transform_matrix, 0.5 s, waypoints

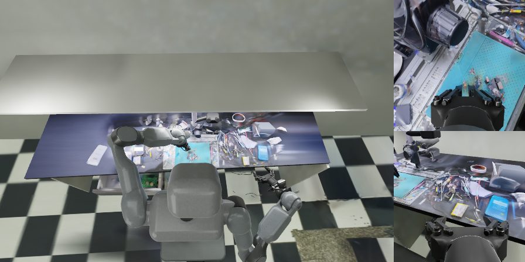R 291 -458 85, 75 30 -59, 37 -93 0, 89. L 477 9 20, 14 -24 -96, -86 -51 0, 16. Camera -81 -47 1355, 47 0 -88, -1 -100 -1
right matrix: 0.548 0.374 0.749 0.291 0.218 -0.927 0.304 -0.458 0.808 -0.003 -0.589 0.085; gripper: 0.089
left matrix: 0.487 -0.862 0.140 0.477 -0.827 -0.507 -0.244 0.009 0.281 0.003 -0.960 0.020; gripper: 0.016

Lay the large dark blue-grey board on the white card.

left matrix: 0.398 -0.909 0.123 0.468 -0.874 -0.417 -0.250 0.010 0.278 -0.008 -0.960 0.040; gripper: 0.024
